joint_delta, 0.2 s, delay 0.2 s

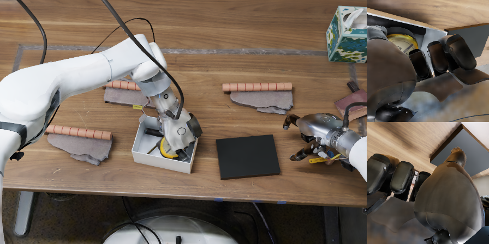R joints -82 -67 13 -109 -20 16 19, 453 -314 90, -4 25 -97, -99 -14 0, 74, tips -29 -126 242, -27 -212 243, -3 -143 149, 20 -139 146, 38 -145 136. L joints -27 12 110 -64 108 -49 59, 468 -10 40, 27 2 -96, -64 -74 -19, 68, tips -28 125 243, -29 206 244, -4 148 149, 15 150 144, 34 154 132. Camera -6 -53 1114, 44 2 -90, 5 -100 0

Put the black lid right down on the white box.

R500500500500500500500503i500500500 L494501510496494504497487t500499500i500500500m500500500
